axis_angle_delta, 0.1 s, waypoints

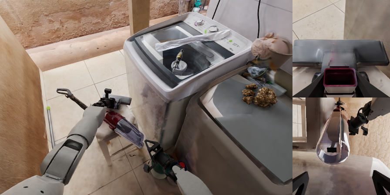R 435 165 -274, 47 86 -20, 6 20 98, 90. L 698 543 -331, 79 11 -61, 14 -99 0, 40. Base. Head 20 50. Camera 136 76 531, 60 21 -77, 33 -94 0

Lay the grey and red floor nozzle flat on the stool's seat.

right rotation: 0.63 -0.75 0.21 1.0
left position: 0.3 0.2 -0.1; rotation: 0.14 -0.94 -0.30 0.4; gripper: 0.0
base: 0.0 0.0 0.0
